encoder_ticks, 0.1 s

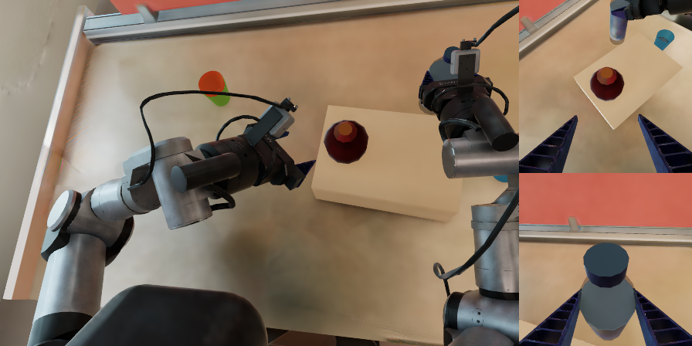R joints -32 -39 -2 -84 -39 45 -90, 625 -358 236, 89 8 -44, 9 -100 -1, 64. L joints -67 36 -38 -118 51 84 57, 419 -64 331, 48 -52 -71, -74 -67 0, 80. Camera 159 -167 993, 29 25 -92, 7 -97 -24
1689,1604,2028,1095,1601,2556,1020,64,1282,2452,1618,701,2629,3009,2696,80

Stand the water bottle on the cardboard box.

1692,1541,2005,1004,1523,2629,1012,23,1282,2452,1618,701,2629,3009,2696,81
